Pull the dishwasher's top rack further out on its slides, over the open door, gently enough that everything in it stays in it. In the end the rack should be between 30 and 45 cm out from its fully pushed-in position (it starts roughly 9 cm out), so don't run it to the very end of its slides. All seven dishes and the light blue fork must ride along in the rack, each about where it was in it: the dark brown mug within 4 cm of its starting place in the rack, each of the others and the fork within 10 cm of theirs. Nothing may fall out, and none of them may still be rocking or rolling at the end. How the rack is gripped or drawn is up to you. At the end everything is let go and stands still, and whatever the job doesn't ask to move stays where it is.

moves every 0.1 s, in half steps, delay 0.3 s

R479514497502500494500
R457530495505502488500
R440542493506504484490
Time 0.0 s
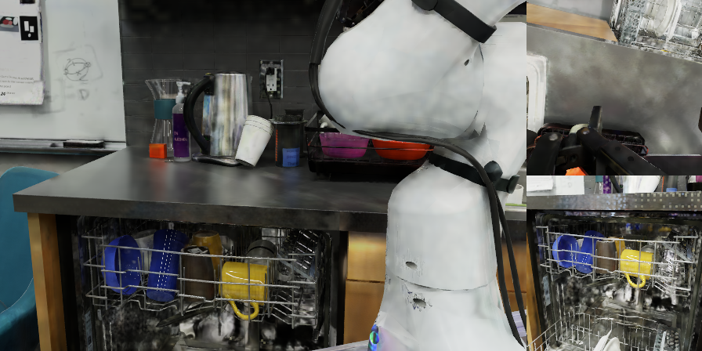C513 R546506490490599512401490495088e552431361

R441542492506502484490
R444538494507502485491
R443540496510502485494
R444542494510502485494
R446540493507502485495
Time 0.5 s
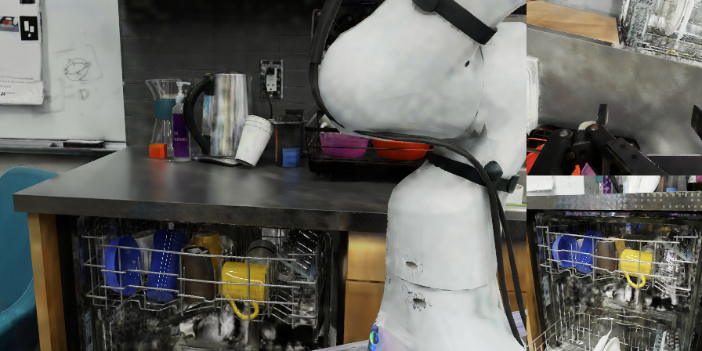C513 R531517489503599516400504496077e549431361

R443540496509502487493
R443542499510502488493
R444544497510502488495
R447542497510502488494
R446542501509502489494
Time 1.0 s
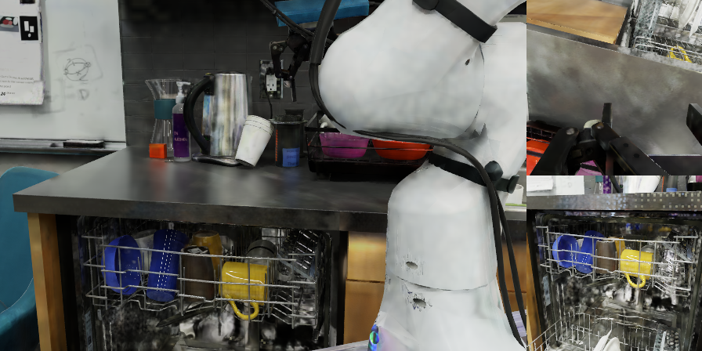C513 R518526487514596523401515497064e544430362

R446544501511502491494
R446544501512500492494
R445544500512500492494
R448546500511502494495
R448546502512502495494
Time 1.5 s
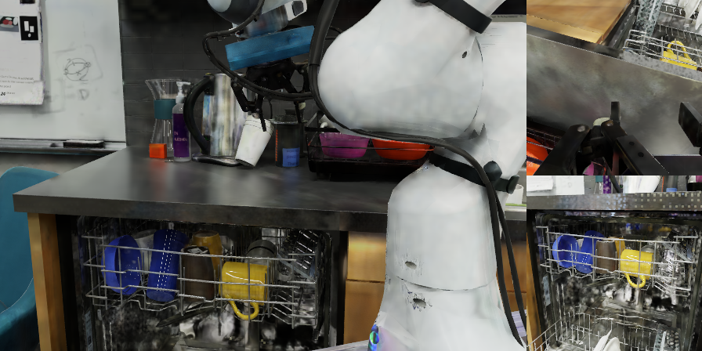C513 R503537486522592531403524500057e538429369

R446544504514500496494
R445546503514500496494
R445546505513500498492
R445546508513500500494
R447548507514500502495
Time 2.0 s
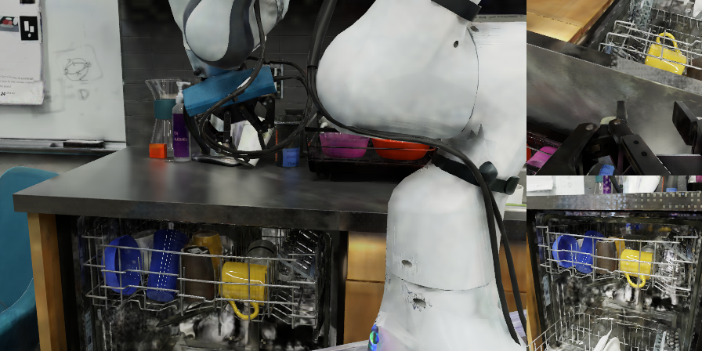C513 R489549485526587541404528503046e532429380

R448548505514500502495
R449550507514502502495
R448548511515502505495
R448552511515500505500
R448552511516500506500
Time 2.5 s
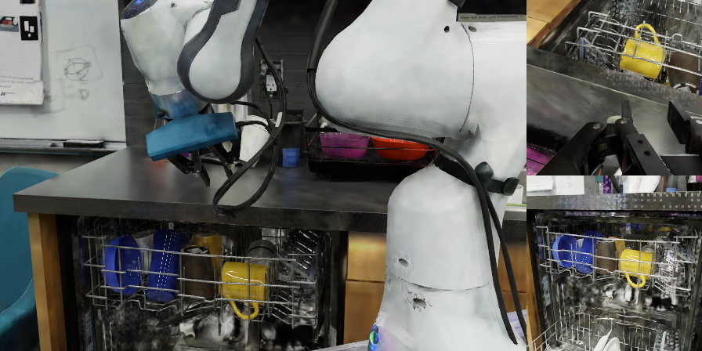C513 R476562486526583550404526506035e528432398

R450552512515502507500
R453554515516502509500
R456554517516502509500
R456556517516500509500
R459558523515502510500
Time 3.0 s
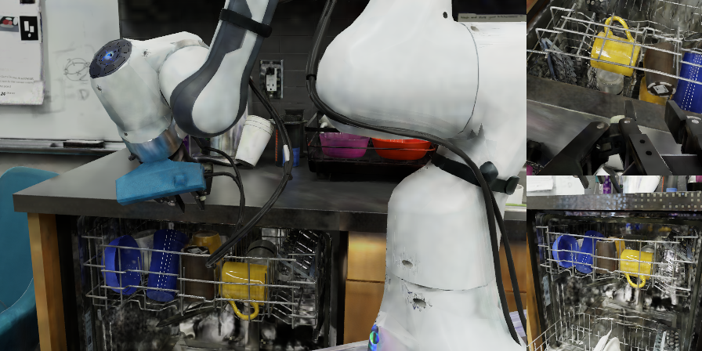C513 R464576488522577560402519510034e523440417

R465558528516502512500
R469556526515502510500
R478534516510500506500
R487524518507502504500
R495520522508502507500
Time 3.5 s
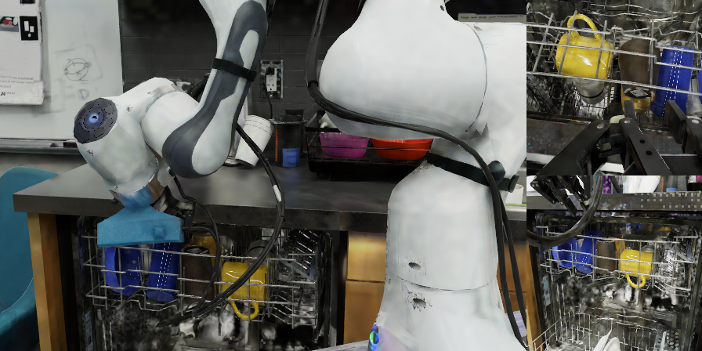C513 R455591493516570569401509514034e516451431

R495530522508502507500
R494526516506500505500
R494514513505500504500
R495510512505500504500
R497514510
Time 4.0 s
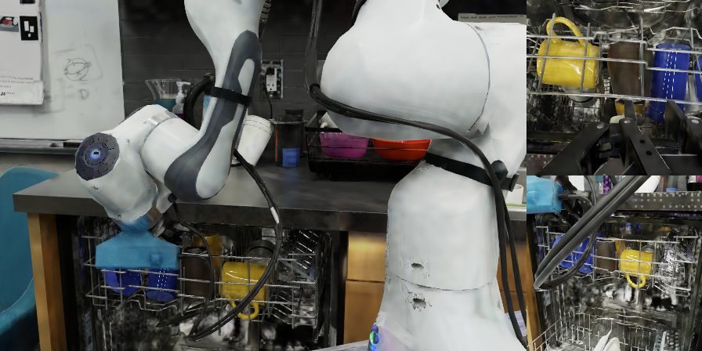C513 R453597497514567573401504515034e512459437

R495514509504502501500
R495512509505502504500
R497510510
R499506507
R497502503
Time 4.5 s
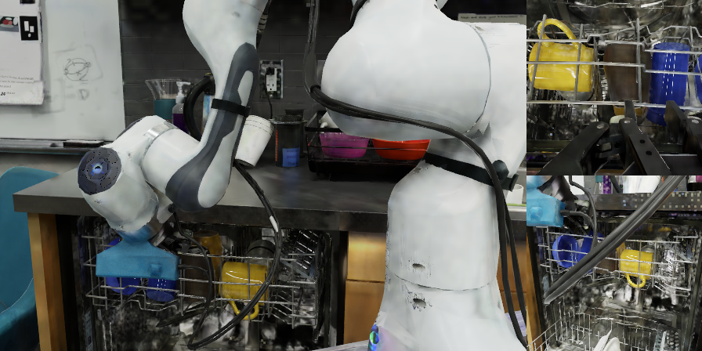C513 R452600499513565575401501516034e511462438

hold
hold
hold
hold
R502516525
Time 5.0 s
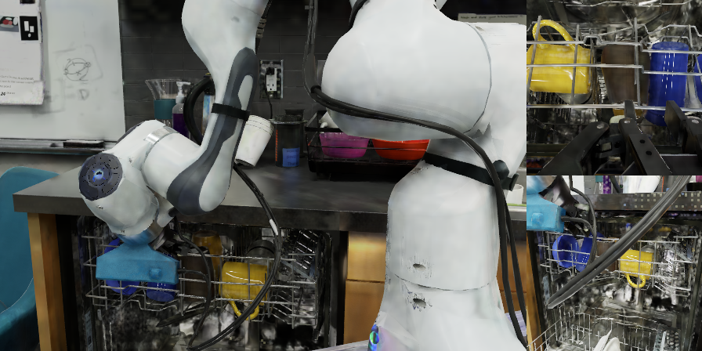C513 R452601500513565575401500516034e511464440

R507534551
R507544562
R504528535
R499514523
R500516521
R504524530
R502524525
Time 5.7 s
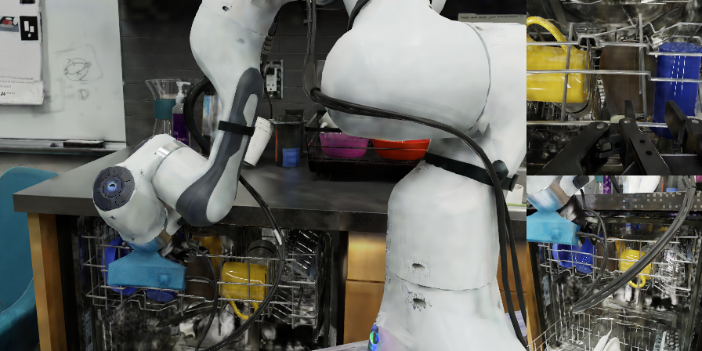C513 R453608509513565575401500516034e511470444

R500514518e510520516
R500510516e511516515
R504510514
R501510514
R498508511
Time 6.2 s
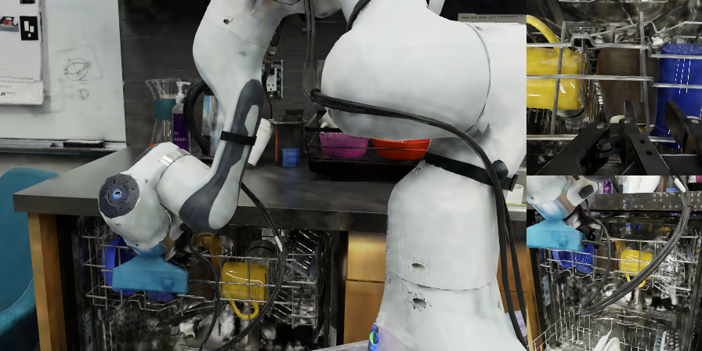C513 R454613515513565575401500516034e511474447

R499510510
R501506508500500500466
R500504506500500500466
R499502504500500500468
R499502502500498500478
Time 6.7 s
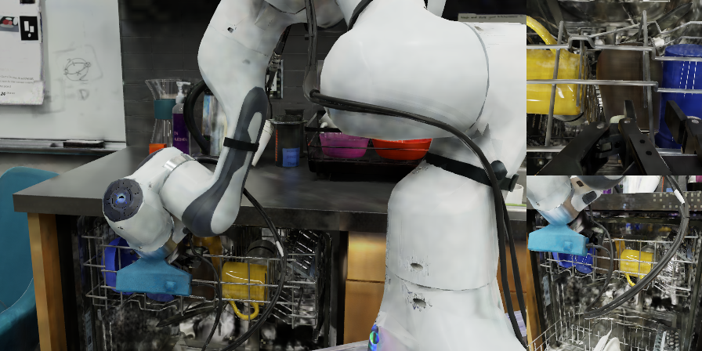C513 R455615517513565575401500517032e512477449

R499500502500498500486
R499500502500500500495
R500500500500500500495
R500500497500500500495
R499500492
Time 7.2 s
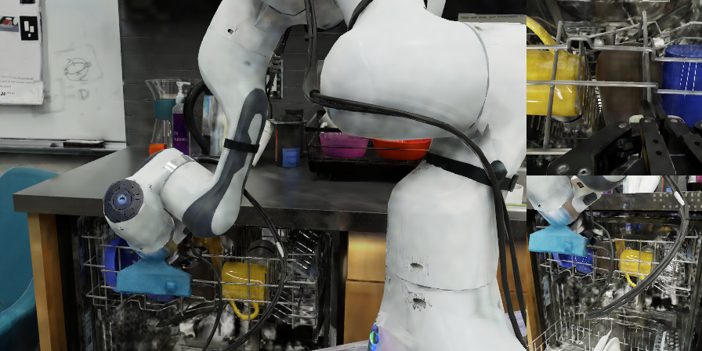C513 R455615517513564575401500516005e512477448

R496500480
R493500468
R492500454
R492500445
R490500438
R488500434
R488500429e492494493
R487500426e494496495
